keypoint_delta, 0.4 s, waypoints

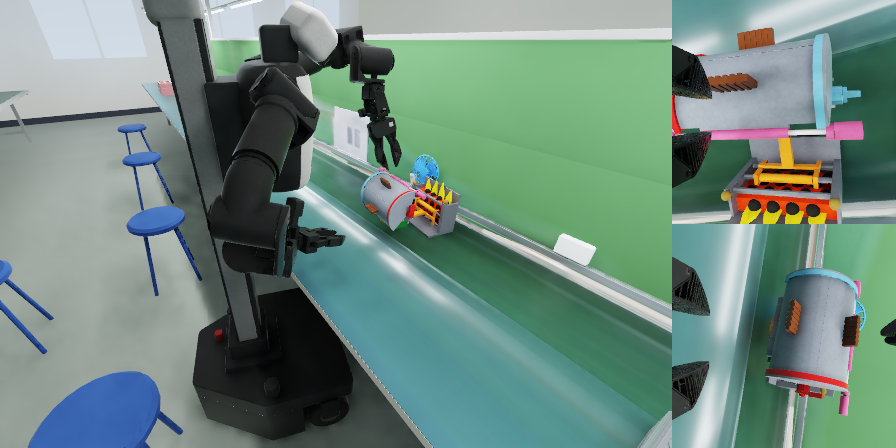R 7 549 846, 72 29 63, 67 -7 -74, 40. L 195 382 1040, 31 95 -6, 90 -28 32, 28. Camera 647, 0 51 86, 100 0 0

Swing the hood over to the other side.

R500500500497500503503500497 L583470573483500438470488443
